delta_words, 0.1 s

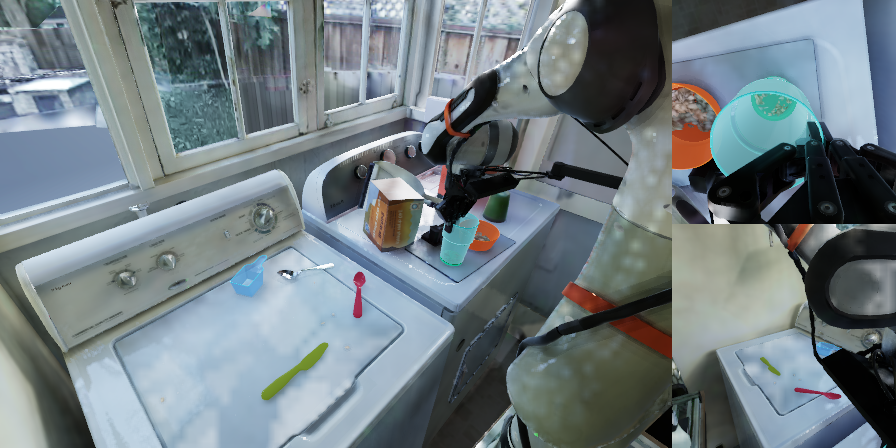R 305 519 760, -2 100 -1, -89 -2 -46, 4. Camera 652, 0 56 83, 100 0 0

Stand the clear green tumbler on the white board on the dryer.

R right 1 down 4 tipaway 0 close 1
